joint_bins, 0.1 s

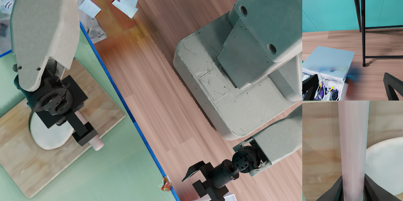R joints -87 -35 92 88 0 -46 84, 632 -74 49, 2 0 -100, 99 13 2, 27. L joints -23 9 1 -112 2 37 -1, 471 280 -231, 78 6 -62, -2 -99 -13, 89. Torso joints -520. Base. Camera 537 137 763, -11 -17 -98, -85 53 0

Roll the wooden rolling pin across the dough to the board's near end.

128 126 128 133 128 126 128 33 128 128 128 128 128 128 128 253 128 128 128 128
